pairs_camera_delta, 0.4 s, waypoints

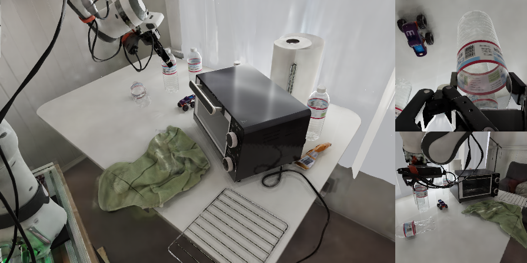R -125 -293 1090, 43 59 68, -38 -57 73, 63. Camera 608, -7 -78 -62

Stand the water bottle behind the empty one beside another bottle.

position x=+15 y=-59 z=+70 rotation rx=-1.1 ry=-3.0 rz=-3.0 grip=-40
